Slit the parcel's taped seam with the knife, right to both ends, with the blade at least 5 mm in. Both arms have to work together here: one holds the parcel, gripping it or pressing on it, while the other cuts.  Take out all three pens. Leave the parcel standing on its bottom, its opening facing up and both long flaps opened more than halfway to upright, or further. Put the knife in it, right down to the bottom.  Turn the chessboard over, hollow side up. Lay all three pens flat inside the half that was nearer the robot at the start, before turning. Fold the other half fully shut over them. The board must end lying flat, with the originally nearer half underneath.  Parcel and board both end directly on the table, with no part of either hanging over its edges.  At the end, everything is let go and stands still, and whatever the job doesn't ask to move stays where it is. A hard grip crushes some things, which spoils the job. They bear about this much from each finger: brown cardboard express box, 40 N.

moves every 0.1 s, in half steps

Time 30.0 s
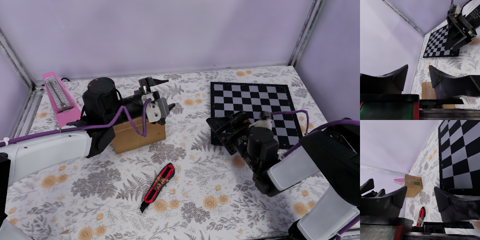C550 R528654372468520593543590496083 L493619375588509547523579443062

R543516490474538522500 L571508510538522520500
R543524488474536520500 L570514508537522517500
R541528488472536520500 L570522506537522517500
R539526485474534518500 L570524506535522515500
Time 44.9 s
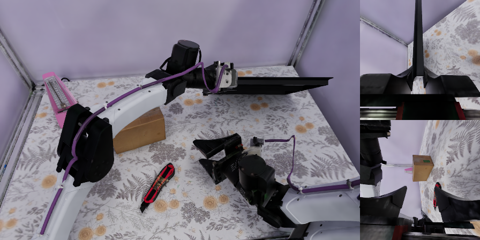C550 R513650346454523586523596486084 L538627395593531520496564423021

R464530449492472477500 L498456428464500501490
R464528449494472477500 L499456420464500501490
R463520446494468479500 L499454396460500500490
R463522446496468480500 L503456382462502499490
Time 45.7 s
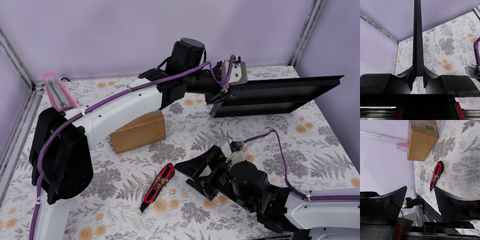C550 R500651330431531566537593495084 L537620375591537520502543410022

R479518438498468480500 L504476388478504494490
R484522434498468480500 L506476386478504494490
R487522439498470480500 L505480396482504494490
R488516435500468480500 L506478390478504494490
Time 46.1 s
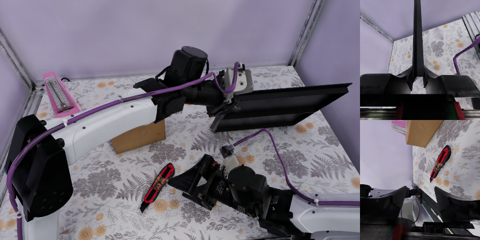C550 R497651320423534553542591502084 L537618362590538519505537407022

R488516433500468480500 L506478386478506494490
R491516439500470482500 L503482396480506494490
R494518433500468482500 L504480390481504492490
R496518431500468480500 L504480386479504492490
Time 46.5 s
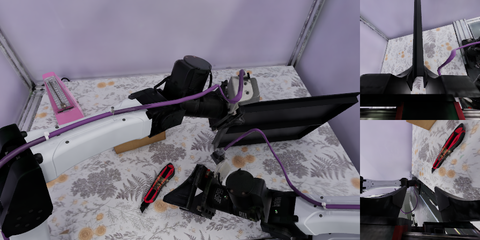C550 R494651311416538540545589509084 L537616350590539519507530405022

R498516436500470482500 L503480398481504492490
R500512428502464482500 L502480410469506491490
R507514422502462480500 L501480424459506490490
R510516439502470482500 L501484444465506491490
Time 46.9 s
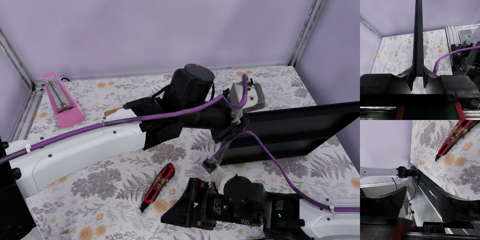C550 R493650299412541524546587519084 L537614340590539517510519402021

R516512431502466482500 L498486452457506492490
R522514430502464482500 L498488454451510492490
R521514442501470484500 L500490456455510492490
R524512432501466484500 L499494462449514491490
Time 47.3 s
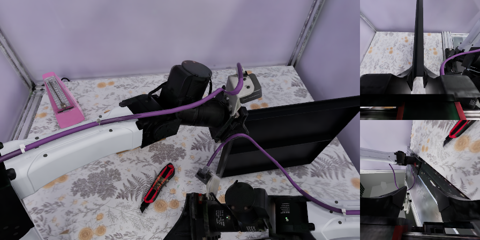C550 R494650290410543511544586526084 L536613339591539516515506401021

R527514428504464482500 L501498468445516491490
R523512440503470484500 L503498470453518492490
R524508434503466484500 L509508495451520492490
R526510430503464484500 L510512523451520490490
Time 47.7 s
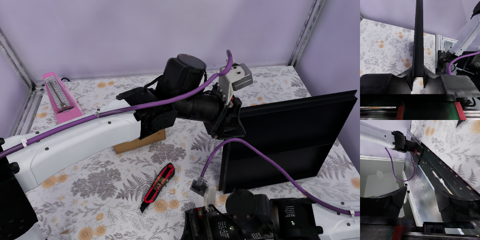C550 R496649279412547494542584536084 L534614340591540508517481403021

R523512442503470484500 L510510523461520488490
R520512462503480488500 L507514535469520489490
R513514491503494490500 L504516541477520490490
R510512503503500492500 L509508533485520489490
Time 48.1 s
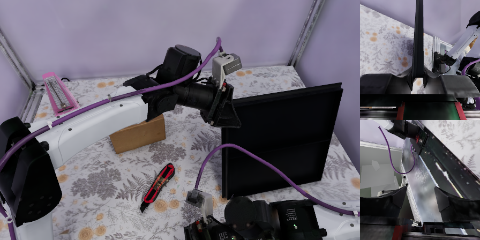C550 R498649273414549484540582541084 L534618349592539501517462409021

R508510505503502492500 L510514541497520490490
R506510505503502492500 L508518545511520491490
R506510505501502494500 L508526547527520490490
R501506506 L510532545539522489490
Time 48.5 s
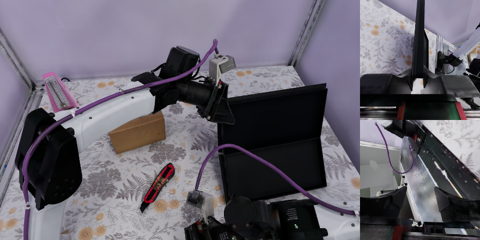C550 R499650273415551484541581541084 L532628358590543500520458412020

R499504506 L512534521545524486490
R500502504 L515536507548522482490
R498502504 L519534492546522480490
L521518490544518478490
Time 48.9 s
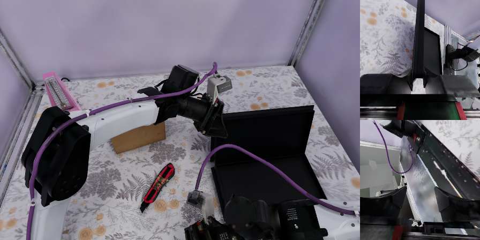C550 R499650273416552484542581541084 L530645357587549499520462410020

L529484493545518472490
L537462493545518470490
R498496502 L533462491539516473490
L527462490536514475490
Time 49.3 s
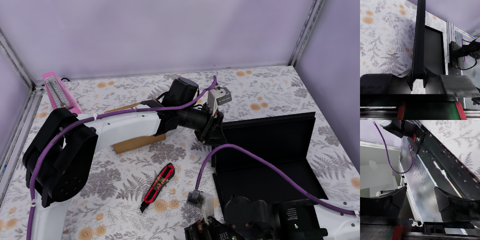C550 R499650273416552484542581541084 L531650356589546499517467407020

L525462492534512477490
L521456494532512479490
L521460494530512481490
L521466492528512482490
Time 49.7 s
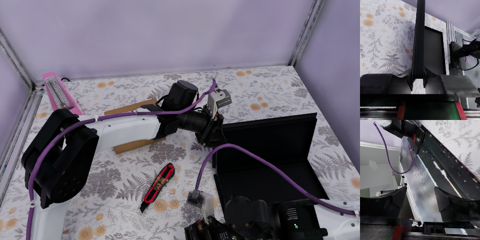C550 R499650273416552484542581541084 L532651355590544500515469406020

L519472492528512482490
L519478490528512484490
L517482487526512484490
L517482489525512486490
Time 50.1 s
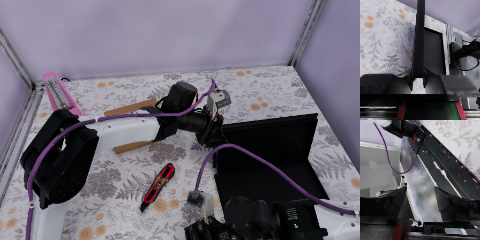C550 R499650273416552484542581541084 L532650355591542501515469406020

L517482489525512486490
L517482489525512488490
L515482489525512488490
L515484489523512490490
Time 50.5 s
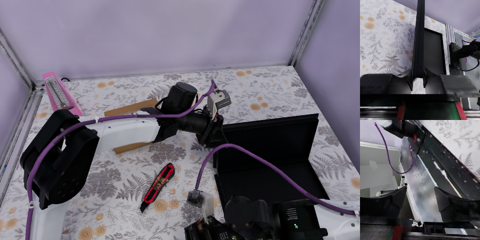C550 R499650273415551485542581541084 L532650355591542501515470406020

L515484489523512490490
L515484491523512490490
L510486495519510492490
L506488499515508493490
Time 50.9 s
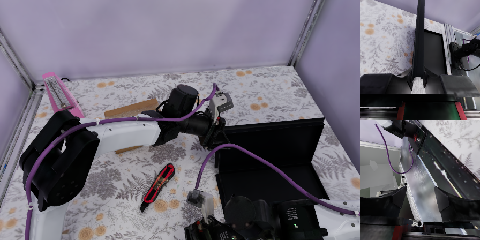C550 R498650273415551485542581541084 L534650353592539501511476403020

L502490502510504495490
L499492506506502497490
L497492508
L497494508
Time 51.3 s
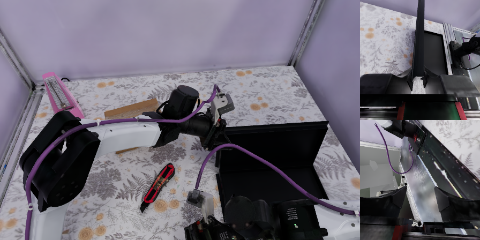C550 R498650273415551485542581541084 L535649352593538499508479403020

L497494508
L497494508
L497494506
L500494504
L500496502
L502496502
L502496502
L500496502
L500496502
L500496502
L500496502
L500496502
L502496502
R500500500500500500472 L500496502500500500529
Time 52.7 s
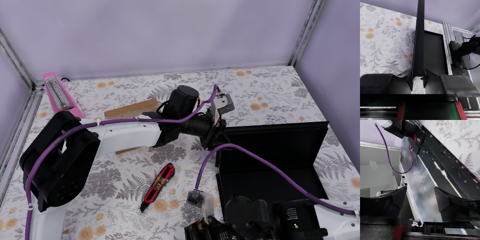C550 R498650273415551485542581541080 L535649352593538499508479402020

R500500500500500500472 L500496502500500500529
R500500500502500500479 L502496502500500500527
hold
hold
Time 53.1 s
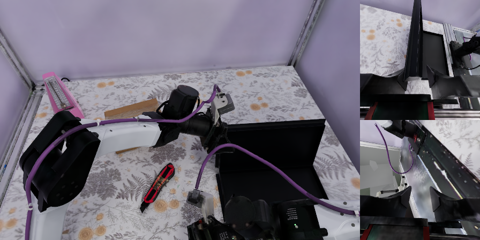C550 R498650273415551485541581541056 L535649353593537500507481402048

hold
hold
L490506503486488501500
L478518504474478500500
L473528510464468503500
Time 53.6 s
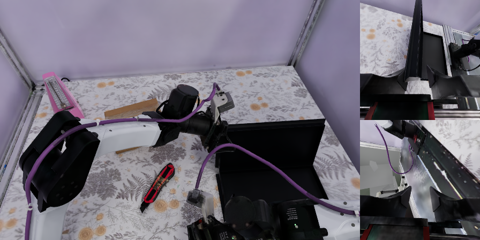C550 R498650273415551485542581541056 L535648353593536501510477403048

L469540515457462504500
L476550524455458510500
L481558528453456514500
L487566531452456516500
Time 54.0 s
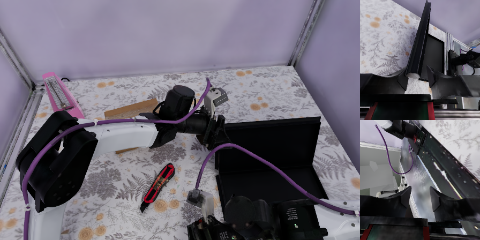C550 R498650273415551485542581541056 L533649356592538510526462411048

L491574533450456518500
L495578536448456515500
L497586534447456513500
L495588530447456511500
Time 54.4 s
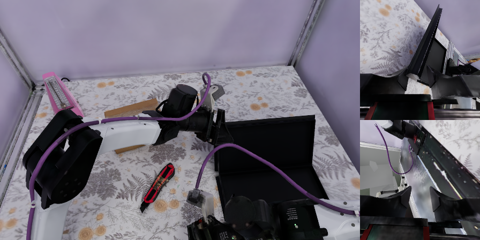C550 R498650273415551485542581541056 L533653360588544519542448426048

L496588524445456507500
L496586522446456503500
L498580520448456501500
R494508522495510488500 L500576520450456498500
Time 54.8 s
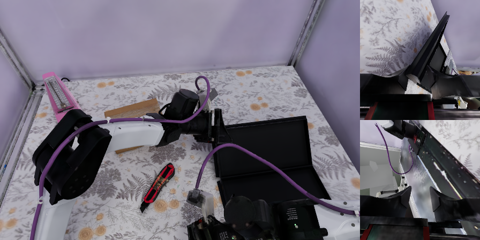C550 R498650273415551485542581541056 L532660362583549525555434448048

R486512545490520477500 L500570520452456494500
R480516562487530469500 L500564520455456492500
R481526573483534462500 L500560520455456488500
R490530567481536460500 L500560520457456486500
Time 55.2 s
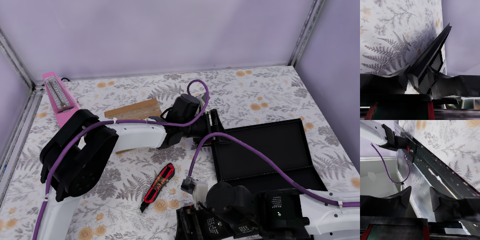C550 R494651282422562494557576532056 L532665364580553530560425473048

R492528570480536460500 L498560518457456484500
R492528570480538460500 L483556515465464487500
R492530572480540460500 L467552509473472492500
R496532568480540458500 L451546504482482494500
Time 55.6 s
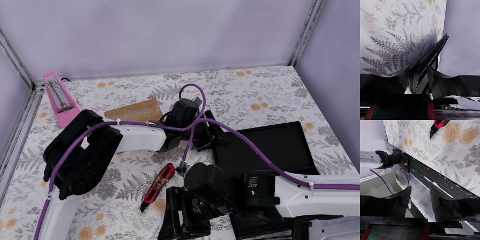C550 R490653293433574501573567516056 L531668365578553534558419493048

R498532568480540458500 L442540503490488497500
R500530564481538460500 L450496501494492497500
R505530557483536462500 L466446503498494496500
R510528547485532465500 L476414504
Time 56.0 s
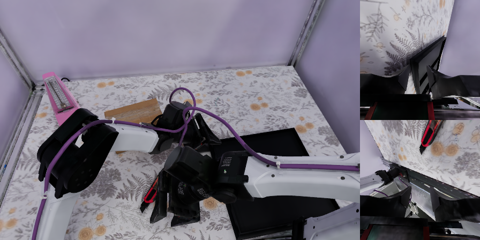C550 R487655302445584506584555499056 L525670365576556534559419499048

R512526543485532467500 L480394504
R512526545485532467500 L484388505
R512526547485532467500 L484396505
R517524534486526473500 L484446503496498504500
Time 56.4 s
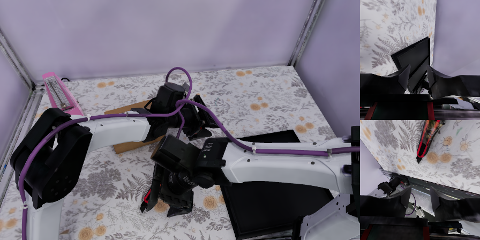C550 R484657309456590507589544487056 L524649367579549537554416494048

R519524532486526473500 L457480504487498509500
R519524534487528471500 L433498510481498510500
R512522541485530469500 L416498517479498512500
R512524545485532467500 L408482522481500508500
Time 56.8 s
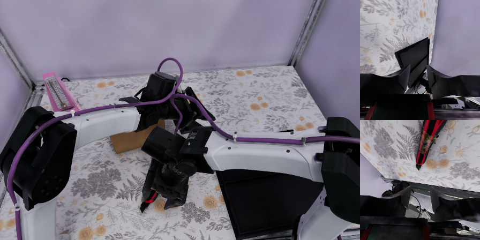C550 R482658315465593507590536477056 L516645370577553535556417501048

R518526544485532465500 L410474520483502507500
R520526540485532465500 L415480512481506506500
R522524540483534464500 L413492508479506508500
R522524540483534462500 L411500506477508508500
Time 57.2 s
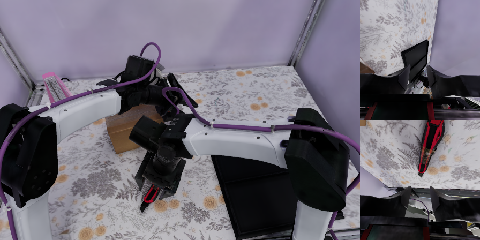C550 R479660322476597507590525465056 L504638376577554533556417505048

R524524540483534462500 L411506504477508508500
R527524539483534460500 L409508504475508508500
R531524537481534460500 L409512506475508508500
R533522535481534460500 L411520504473508508500
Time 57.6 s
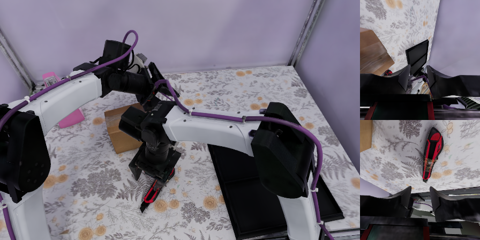C550 R476661330488599504587513453056 L490631380577556530556418508048

R538520520485526467500 L411536504469508507500
R544516504488518473500 L409554504465508507500
R547512490490512477500 L411564502461508507500
R541508490492510481500 L411564502461508507500
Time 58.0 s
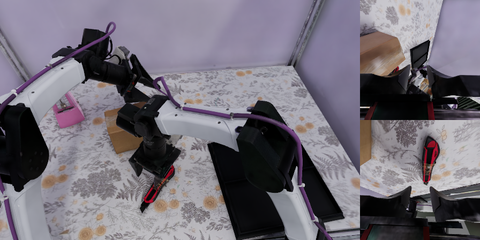C550 R477662332495600502585505447056 L476629385577558527557419512048

R535508493493510485500 L414558500461510507500
R531508495493508487500 L420554497463510505500
R529510495495508488500 L441554489466510503500
R522508496495506490500 L452562480466508501500
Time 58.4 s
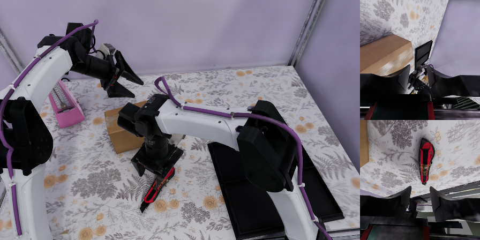C550 R479662332498600500583502445056 L464630389576561522559421517048

R516508497497504494500 L462562478468508501500
R508508497 L465560485470506499500
R504506498 L467558491472506499500
R502506498 L469556489474504500500
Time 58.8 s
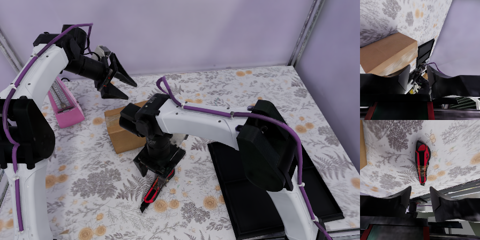C550 R480663331500600499582499443056 L459632389576563518560422519048

R500504498 L475554488474504500500
L479552484474504498500
L481550488476504498500
L481552488476502498500
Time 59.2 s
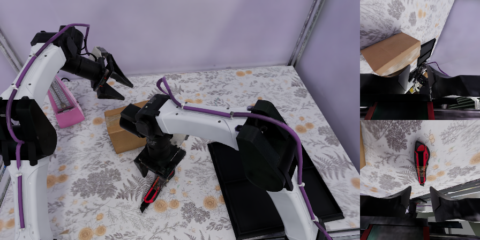C550 R481663331501600499582499443056 L456633390576563516561423520048

L481552488476502498500
L487548487476502498500
L491544487478502498500
L495544486478502496500
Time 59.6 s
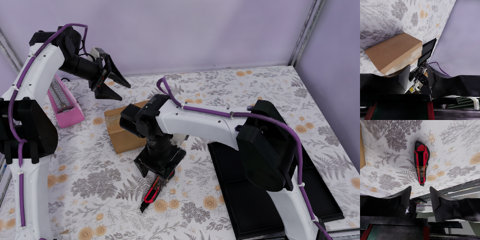C550 R481663331501600499582499443056 L454633390575564515561423521048

L497544484478502496500
L497544486478502496500
L497544488480500496500
L497542490482500498500
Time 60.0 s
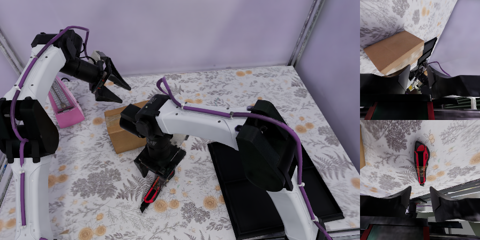C550 R481663331501600499582499443056 L454636389576564512560424524048

L497528492486500499500
L499516492492500499500
L501508494
hold
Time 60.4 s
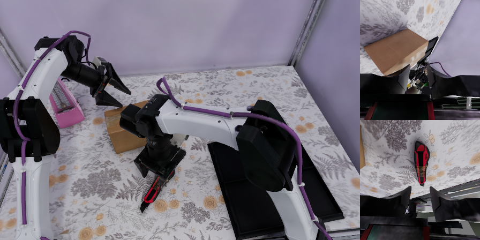C550 R481663331501600499582499443056 L454639388576564508560425528048

hold
L502496500
L502496500
L502494502
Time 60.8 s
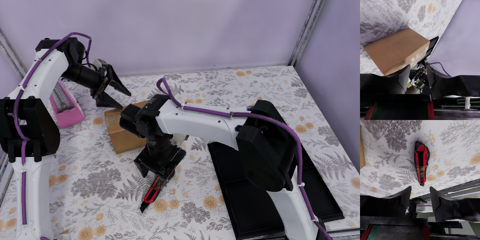C550 R481663331501600499582499443056 L454640388576564507560425529048

L502488504
L502486504
L502486504
L500486502
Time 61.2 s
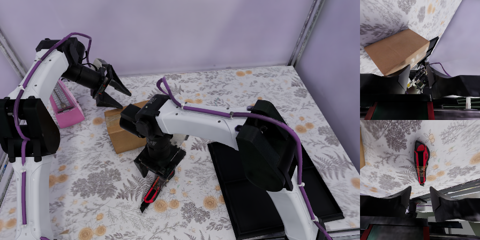C550 R481663331501600499582499443056 L454641388576564508560425529048

L500488500
L500488500
R505522509500500500495 L500488500502500500460
R509538517500502500495 L500488500502500500460
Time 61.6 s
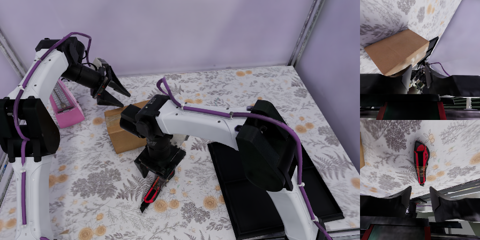C550 R481664331501600498582498443053 L454640388576564508560425528023

R512546521 L500490500502500500463
R506546523 L500492498500500500492
R498536518 L500494498
R493530513504500504500 L500496498
